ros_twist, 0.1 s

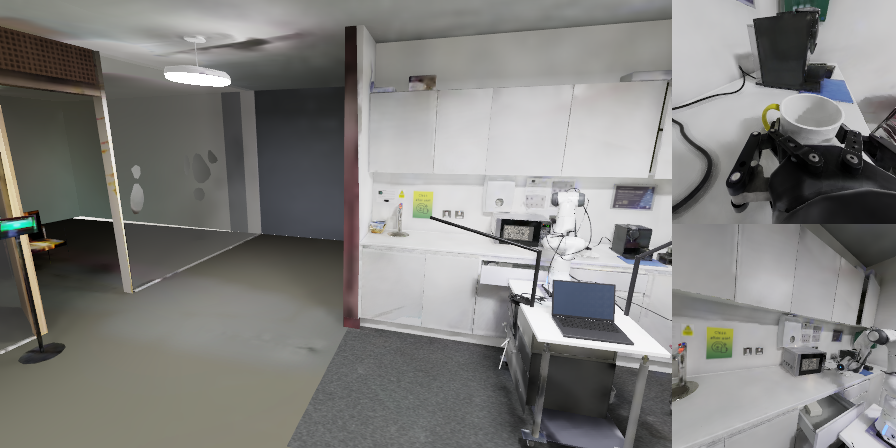R 477 -334 70, 28 -92 -29, -95 -30 1, 82. Camera -2714 901 913, 94 27 -23, 28 -96 0

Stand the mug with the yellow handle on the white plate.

twist: {linear: {x: 0.002, y: 0.003, z: 0.000}, angular: {x: 0.00, y: 0.00, z: 0.00}}
gripper: {position: 0.042}
